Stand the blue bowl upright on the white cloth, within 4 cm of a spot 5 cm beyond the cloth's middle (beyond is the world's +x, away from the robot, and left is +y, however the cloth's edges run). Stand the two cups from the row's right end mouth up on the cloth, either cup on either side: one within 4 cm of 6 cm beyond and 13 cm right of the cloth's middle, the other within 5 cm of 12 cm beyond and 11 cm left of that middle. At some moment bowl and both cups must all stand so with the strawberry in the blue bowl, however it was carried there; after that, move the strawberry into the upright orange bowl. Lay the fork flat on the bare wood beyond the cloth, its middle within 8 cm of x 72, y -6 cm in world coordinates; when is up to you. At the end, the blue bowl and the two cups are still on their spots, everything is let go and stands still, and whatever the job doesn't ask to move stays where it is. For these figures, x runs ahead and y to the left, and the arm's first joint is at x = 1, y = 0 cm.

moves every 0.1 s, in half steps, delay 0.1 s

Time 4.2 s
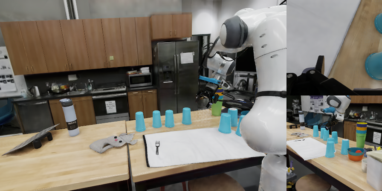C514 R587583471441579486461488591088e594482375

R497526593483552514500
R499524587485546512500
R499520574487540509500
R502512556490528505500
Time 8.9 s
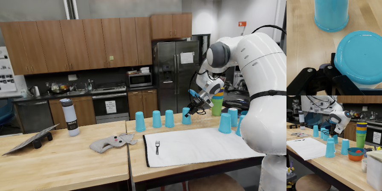C514 R568607496429570506508500600057e591498392

R501506490
R501506492
R501508494
R506498495497500494490
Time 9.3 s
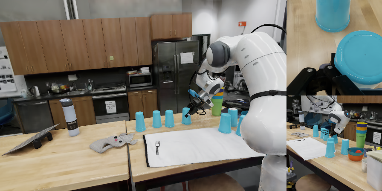C514 R568607495429570506508499600057e590497392

R508488495497500490490
R512468497496500482490
R518448496496500476490
R518440498496502476490
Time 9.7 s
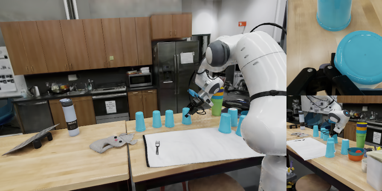C514 R568607494431572506508499600057e589497391

R514432501496502480490
R510444501497504488490
R510460501497504492490
R510474501496504496490
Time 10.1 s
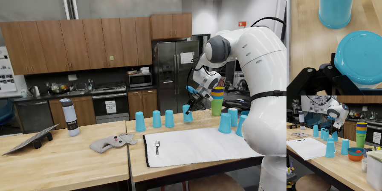C514 R569601494439579505507498600057e587493387

R508480503496502496490
R507480505
R505478508
R503478508
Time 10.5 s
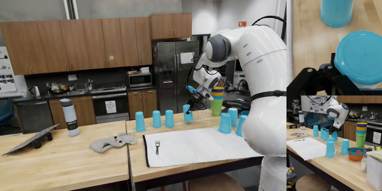C514 R570601493440580505507499600057e587492387

R501482510
R501488508
R498496504
hold
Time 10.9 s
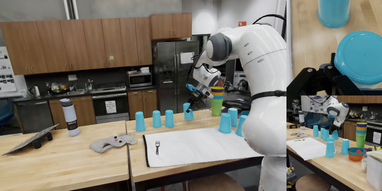C514 R570598494441580506509499600057e587491386

hold
hold
hold
R500504502
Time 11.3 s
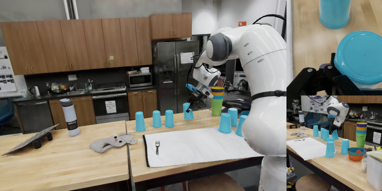C514 R570598494440580505508500600057e587491386

R502504504
R500504504
R500504504
hold
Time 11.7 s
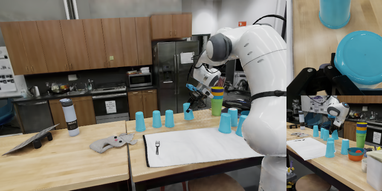C514 R570598494440580505508500600057e587491386

hold
hold
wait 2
R501500494502498496490
R503500490503498494490
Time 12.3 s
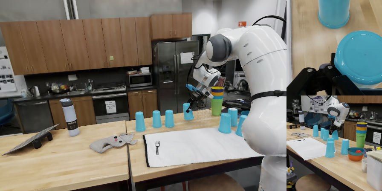C514 R570599494440580504508500600057e587492387

R504504476506492483490
R505504465512488475490
R505506449516484464490
R504504435520482458490
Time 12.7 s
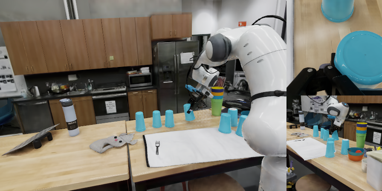C514 R572600493446584503503499600057e586491385

R506502421521480454490
R509500415523478453490
R513500410523478453490
R515500408522480456490
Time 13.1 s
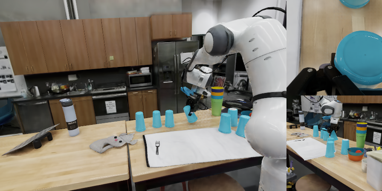C514 R572603487467594506490490599057e582485379

R517500406522480456490
R515500406522480456490
R513498406522480458490
R509498407522480458490
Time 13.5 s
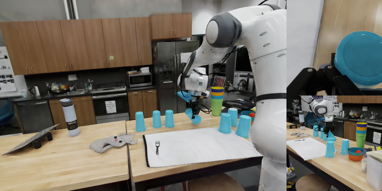C514 R575604478491599512475486596057e579479370

R507498409522478460490
R505500409522478462490
R501502407520476464490
R497502408521476468490
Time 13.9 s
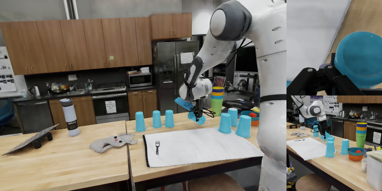C514 R578605469516596521460487591057e579475362

R491504408519476470490
R489504409517476470490
R487508411517476470490
R489508411515476466490
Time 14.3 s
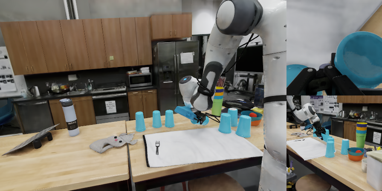C514 R581606460534587534447488584057e580473357

R488516421514476464490
R487524429512476465490
R484538443513478467490
R483548455511480469490
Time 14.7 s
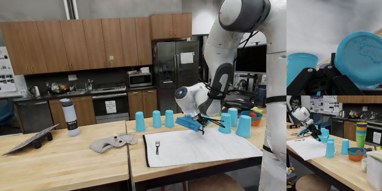C514 R582608453548574547436494576057e579472354

R484554463507484473490
R487556469506488477490
R489548473503492486490
R490538477501496492490
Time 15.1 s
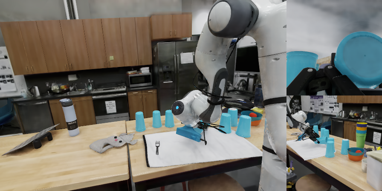C514 R581612451554564554430498572057e573474357

R490528481
R488518483
R488514481496496500532
R488512479494496501531
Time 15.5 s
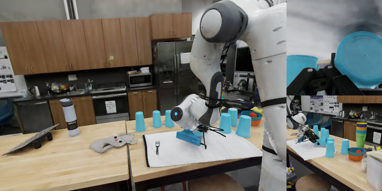C514 R581616451557560556430499572057e568477360

R490512477494496503531
R490512477494496503524
R492512477494496503515
R494512479494498503505
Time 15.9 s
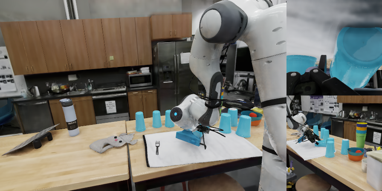C514 R580616451556560557429499571086e567477360

R498510482
R501506488
R501502494
hold
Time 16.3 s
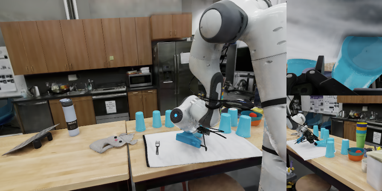C514 R580618448556561556429500570088e567477359

hold
R500496500
R498496500
R498496500498500502500
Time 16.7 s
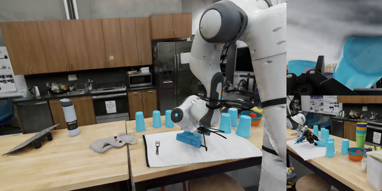C514 R580618448555562556429500570088e568477359

R500496502494500505500
R502496502485500514500
R504496504478500520500
R509494505471500527500
R513492509465500532500
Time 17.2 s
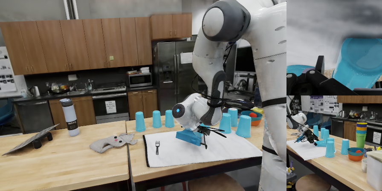C514 R579618448550570551429499570088e570476359

R513490511463500534500
R511490513463498536500
R510492515463498536500
R507494513463498534500
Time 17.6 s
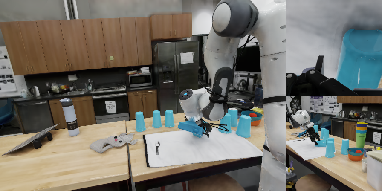C514 R580618448538584538430499571088e578474358

R507500507463496534500
R504504500465496532500
R499506494470496525500
R501506494471496527500
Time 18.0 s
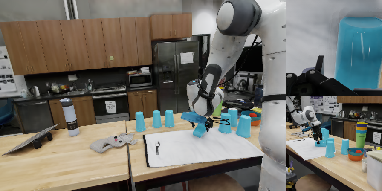C514 R581616451519596521430498571088e582473358

R501504494465496528500
R500502496459496532500
R498500500457496534500
R494502505455496537500
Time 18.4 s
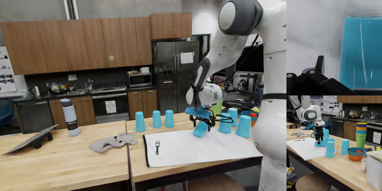C514 R583615450504600507430498571088e584473359

R491508507455496537500
R489516509454496539500
R487520511454496539500
R485522514454498541500
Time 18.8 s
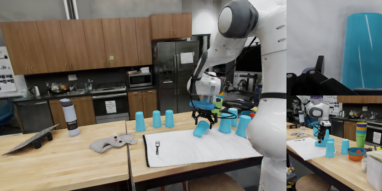C514 R584612449488599491430498571088e586475362

R485522516454498541500
R484522516456498539500
R484522516459498536500
R482522516467498529500
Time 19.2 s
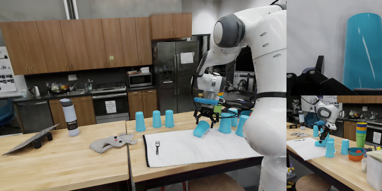C514 R585612450469590470429499571088e588481374

R479522514472498525500
R479520510480498518500
R477516508485498514500
R476514504489500511500
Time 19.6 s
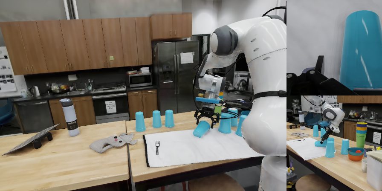C514 R586613451462584462429500570088e589487381

R476510502491500509500
R478510500491500509500
R484510502493500507500
R492510501494500505500
